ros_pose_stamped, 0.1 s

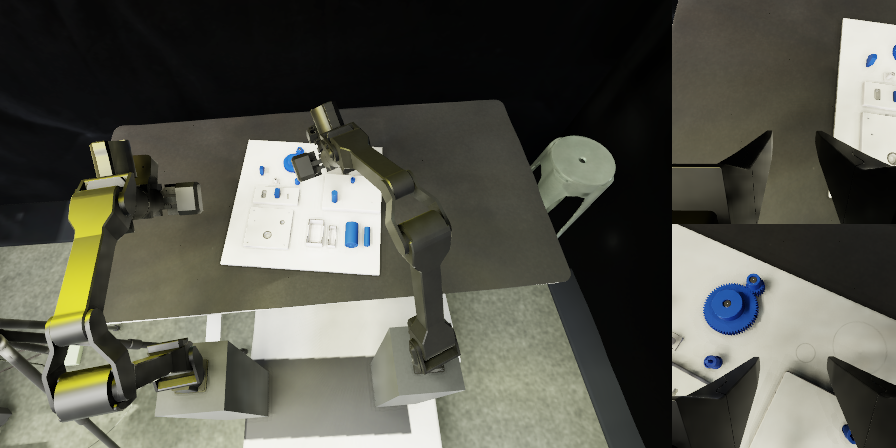R 485 -68 72, 52 16 -84, 31 -95 1, 50. L 330 277 182, 57 0 -82, 1 -100 0, 32. Camera -115 -49 865, 47 -3 -88, -8 -100 0
right_pose: {position: {x: 0.4846, y: -0.0682, z: 0.0721}, orientation: {x: -0.947, y: -0.151, z: -0.279, w: 0.041}}
right_gripper: {position: 0.0497}
left_pose: {position: {x: 0.3296, y: 0.2768, z: 0.1815}, orientation: {x: -0.955, y: -0.003, z: -0.297, w: 0.001}}
left_gripper: {position: 0.0320}

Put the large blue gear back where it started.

right_pose: {position: {x: 0.4921, y: -0.0556, z: 0.0727}, orientation: {x: -0.946, y: -0.156, z: -0.279, w: 0.046}}
right_gripper: {position: 0.0491}
left_gripper: {position: 0.0317}
